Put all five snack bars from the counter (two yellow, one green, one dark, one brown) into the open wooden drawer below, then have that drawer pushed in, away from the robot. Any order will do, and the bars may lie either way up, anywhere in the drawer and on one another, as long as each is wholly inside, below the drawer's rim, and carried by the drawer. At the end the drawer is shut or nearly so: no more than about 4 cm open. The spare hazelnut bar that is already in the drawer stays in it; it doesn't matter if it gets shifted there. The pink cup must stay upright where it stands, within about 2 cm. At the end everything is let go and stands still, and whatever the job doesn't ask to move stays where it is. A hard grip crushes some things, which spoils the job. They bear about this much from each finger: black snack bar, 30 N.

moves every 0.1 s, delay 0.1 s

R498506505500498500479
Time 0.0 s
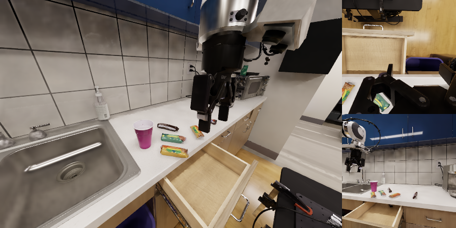C525 R521532301504599484428492431087e618434253

R495512511501497500479
R491522520502493501481
R487530529503489501491
R486535535504486501500
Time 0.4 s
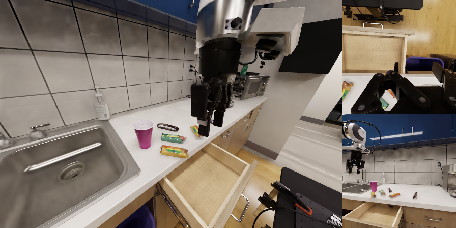C525 R519536303504599485431492428066e615434255

R485537538504484501500
R484536538505482501500
R482534539505481502500
R481533539505480502500
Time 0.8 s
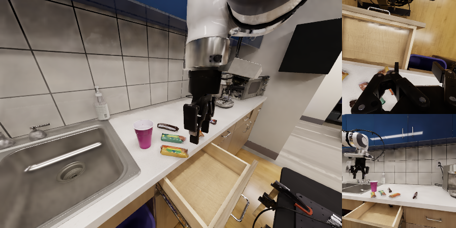C525 R516548312505599490442494418066e608435262

R481533539505480503500
R481533540505480503500
R481533540505480503500
R481533540504481503500
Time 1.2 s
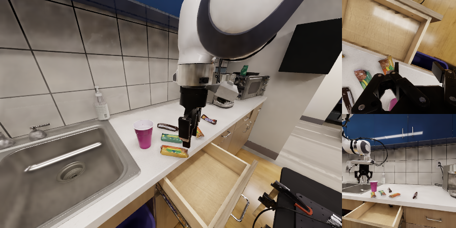C525 R512558321503600495458496409066e600437269

R480533540504482503500
R481532538504484502500
R482528535503487502500
R484524531503489501500
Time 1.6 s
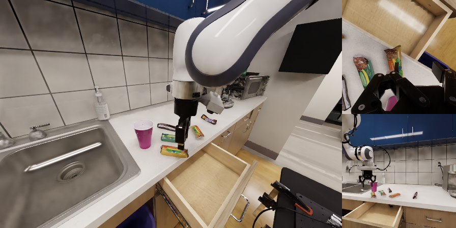C525 R508568330501600498472498404066e593440275

R487515524502492501500
R489511521502495501500
R490509519502496501500
R491508519502497501500
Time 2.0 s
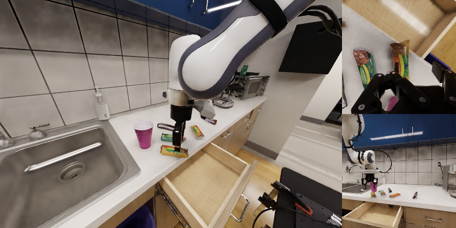C525 R505572334501600498477498403066e589443280

R492508518502497501500
R493507518502497500500
R493507517501497500500
R493506517
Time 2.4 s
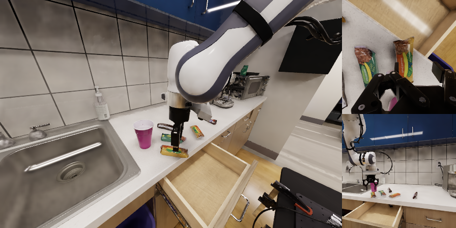C525 R504575336501600499477499403066e587444282

R493506516
R494504514
R495503512
R496501510
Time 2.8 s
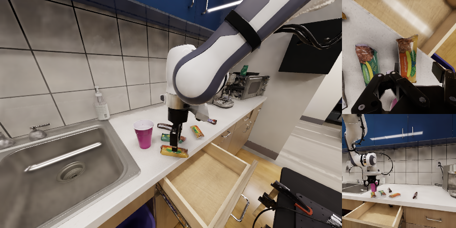C525 R503577338501600498477498403066e585446283

R497500510502498501500
R497499509502498501500
R497499509502498501500
R498499508
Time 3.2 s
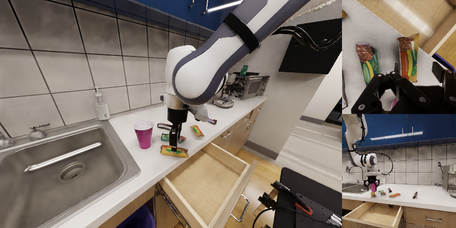C525 R503577339500600499478499402066e585446284

R499500506
R499500503
hold
hold
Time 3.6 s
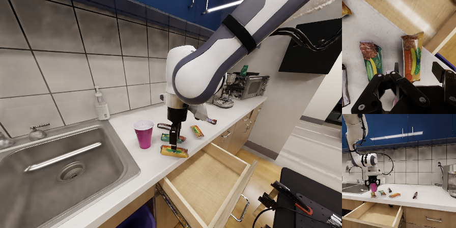C525 R503577340500600500479500402066e585446285

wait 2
R500509499500498500500
R500516500
R500521500500497500500
R500518499
R501516499
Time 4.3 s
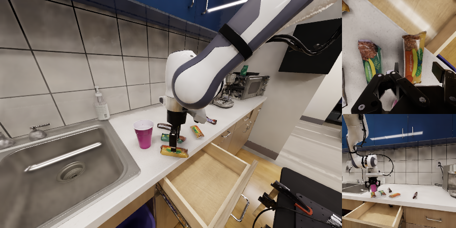C525 R502581340500600500482500402066e583448286

R501512500500498500500
R501510500
R501510500
R501510500
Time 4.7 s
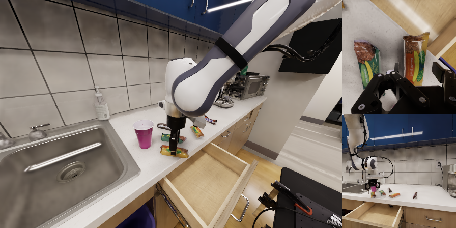C525 R502585340500600500483500401066e581449287

R501510500
R501510500500499500500
R501507500
R501504501
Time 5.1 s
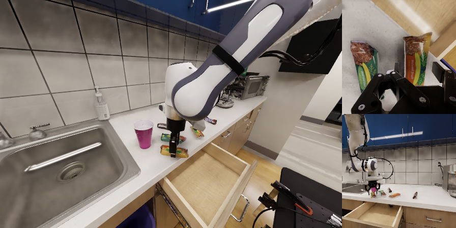C525 R502587340500600500484500401066e581450288

hold
hold
hold
hold
R501499501500500500460
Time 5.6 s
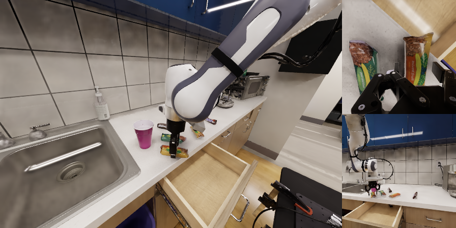C525 R502588340500600500484500401066e580451289

R501499500500500500460
R501499500500500500460
R501499499500500500460
R501499499500500500460
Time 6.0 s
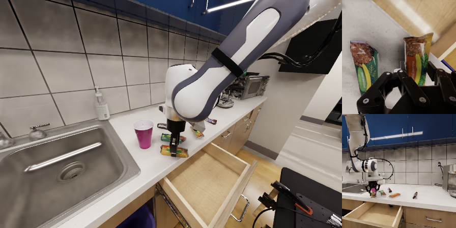C525 R502588341500600500484500401043e580451289

R501500499500500500460
R501500499500500500460
R501500499500500500460
R501500499
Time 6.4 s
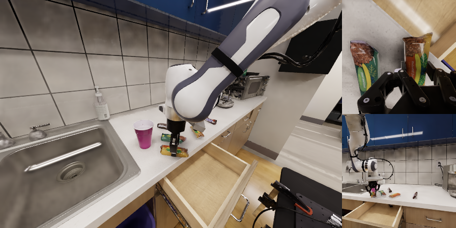C525 R502588341500600500484500401043e581450288

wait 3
R501491499
R501483499
R508474491500504500490
R514466483500508499490
R525471471499515499490
R533478461498521498490
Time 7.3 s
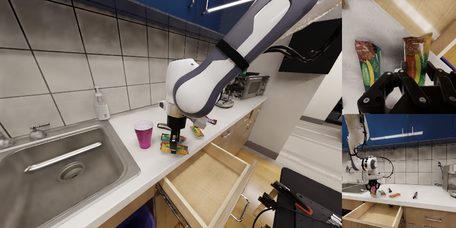C525 R503582340499600502481501402043e584448285

R537486454498526499490
R538491451498529499490
R536495452498530500490
R534497454499531501490
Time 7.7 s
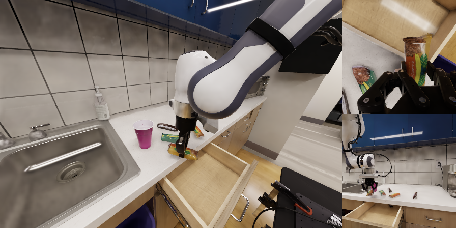C525 R513580329502600501459501409043e590442279

R532505458499531502490
R530512461499530502490
R525523468499528502490
R519532475499526501490
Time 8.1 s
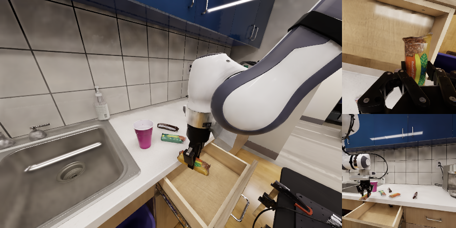C525 R521584319501600500437501422043e593440275

R511538484499520501490
R505544490499515501490
R500548495499510501490
R499551497500507500490
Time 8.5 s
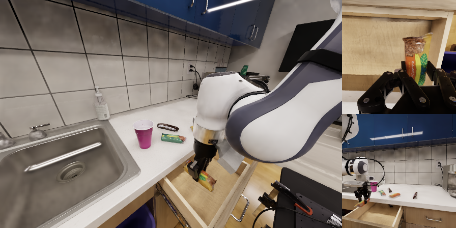C525 R525595315500600500427500432043e589442277

R498553499500505500490
R497553499500504499490
R495550501500504499490
R493545502500503499490
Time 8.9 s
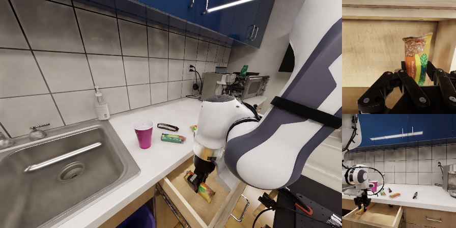C525 R526609314500600500426499433043e580449283

R492538503500503499490
R493526504500503499490
R493522504501503500490
R494518504501503500490
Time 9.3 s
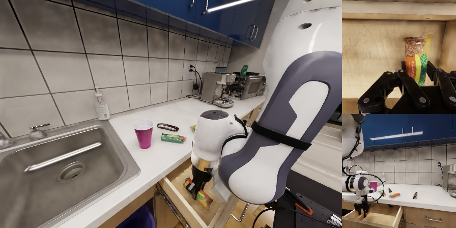C525 R526618314500600499426499433043e573455288

R495517503501503500490
R495516502501503499490
R495515502501503499490
R495515502501503499490
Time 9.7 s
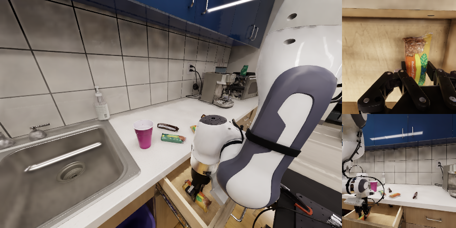C525 R525621315500600499426499433043e571458289

R495514502501503499490
R496514502501503500490
R496511502501503500490
R496508502500503500490
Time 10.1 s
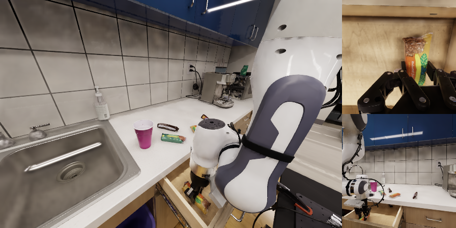C525 R525624314499600500426499433043e569460290

R496506502500503499490
R496504502500503499490
R496503502500503499490
R497503502500503499490
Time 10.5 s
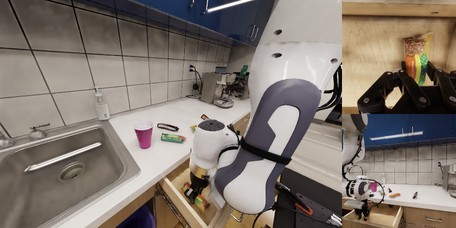C525 R525625315499600500425499433043e568461291

R498503501500503499490
R499503501
R501502500
hold
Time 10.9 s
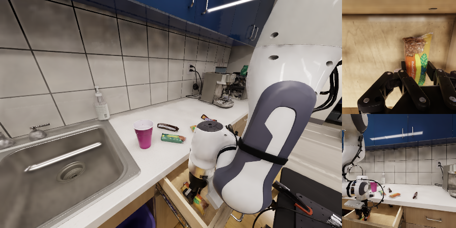C525 R524626315499600500424499435043e567462291

hold
hold
hold
hold
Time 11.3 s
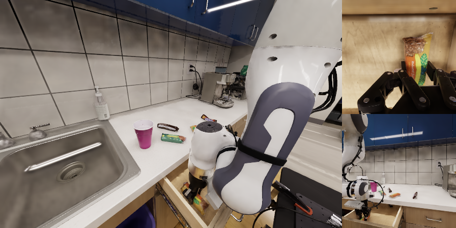C525 R524626315500600500424500435043e567462291

hold
hold
R500498500
R500498500500500500514
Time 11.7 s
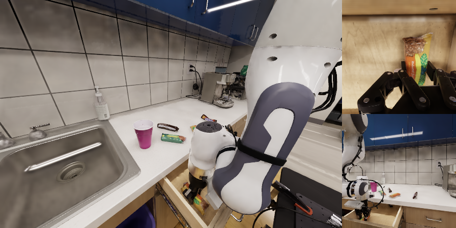C525 R524626315500600500424500435043e567462291

R500498500500500500509
R500498500500500500509
hold
hold
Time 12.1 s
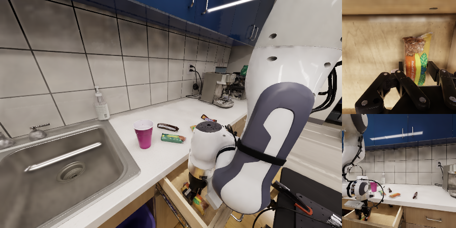C525 R524626315500600500424500435052e567462291

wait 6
R501492499
R501484499
R501470500
R501459500
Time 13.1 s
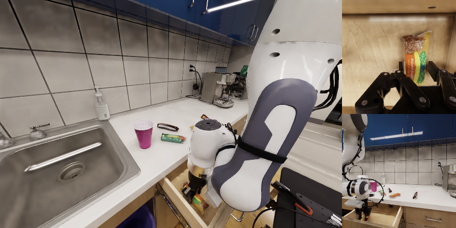C525 R524623316501600500424500435052e569459289

R501452501
R501449502
R500449504500499501500
R499451507499497501500
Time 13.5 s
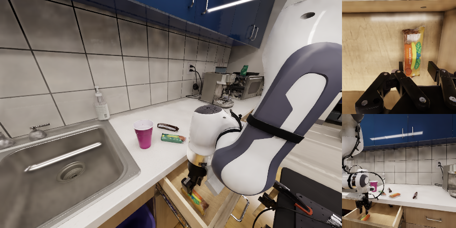C525 R522610318501600501423501436052e576451285

R498453509499493501500
R497454511499489501500
R496456514499486501500
R494457515498483501500
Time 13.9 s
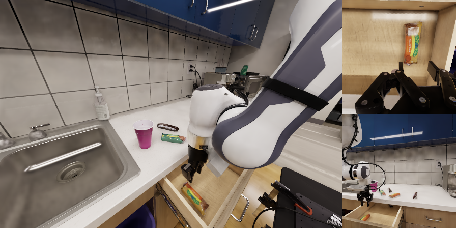C525 R522596321501600501428502431052e585445280

R490459519498481501500
R487461523498480502500
R483466527498479502500
R481470530497478502500
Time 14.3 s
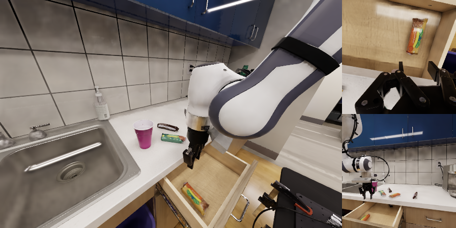C525 R520584328502600502442503419052e591441278

R478478533497478502500
R476483536497478502500
R474491539497478502500
R472498541497478501500
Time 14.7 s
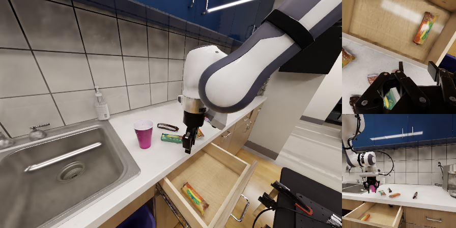C525 R517575338502600503459503409052e592441279

R470505543496479501500
R469510545496480501500
R469512544497482501500
R471512540497485502500
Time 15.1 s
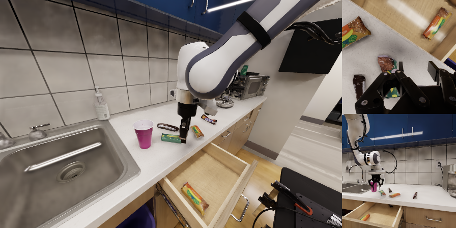C525 R512574349502600502476503403052e589445285

R474512535497487502500
R479511525497490502500
R481510521498493501500
R483509518498494501500
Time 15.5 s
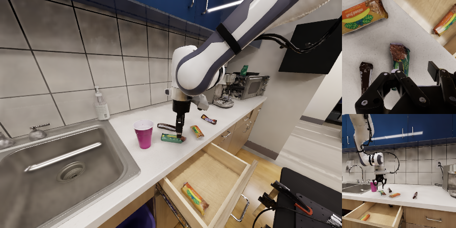C525 R508575357502600501484502401052e585448290

R483508517498495502500
R485508517498495502500
R486509516498496502500
R487509515498496501500
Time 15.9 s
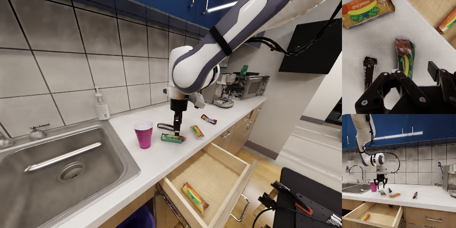C525 R506574360501600501486501401052e584450292

R487509515498496501500
R487509514498496502500
R489509512499496502500
R490510509499497502500
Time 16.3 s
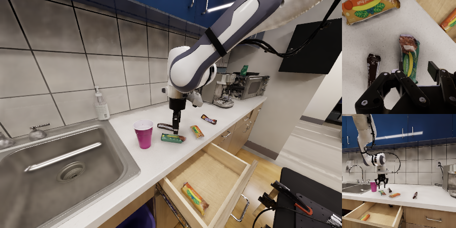C525 R504574363502600501487501401052e583452293

R491510507499497502500
R492509506499497502500
R492509506499497502500
R492509506499497502500
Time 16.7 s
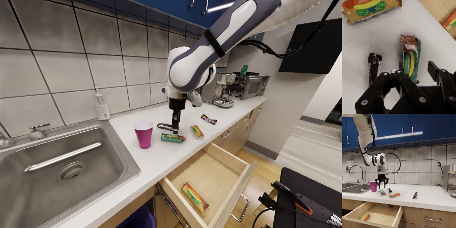C525 R504575363501600501487501401052e582452294

R492508505499497501500
R493507504
R495504503
R497501501
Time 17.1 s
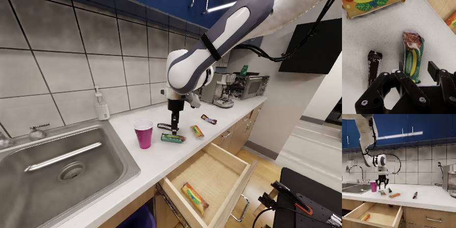C525 R502577364501600500490500401052e582454296

hold
R501498499
R501498499
R502498499
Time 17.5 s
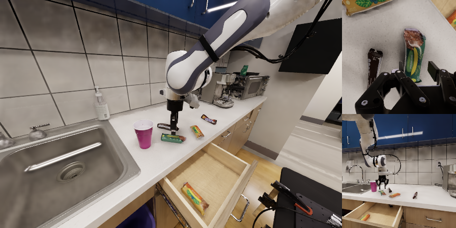C525 R502577365500600500490500401052e581455297

R502498499
R502498499
R502498499
R502498499
R502498499
R502507499500501500519
R503515499500502500519
R503521499500502500516
R502520500500502501507
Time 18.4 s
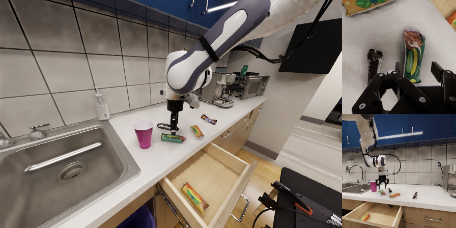C525 R502578364501600499490499401071e581455297

R500520501
R499519502
R499518502
R498518502
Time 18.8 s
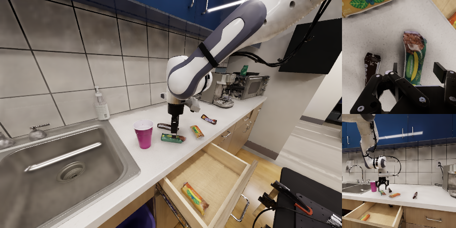C525 R503582364501600499490499401070e580456298

R499518502501503500500
R499518502
R499517502
R498513503501503501500
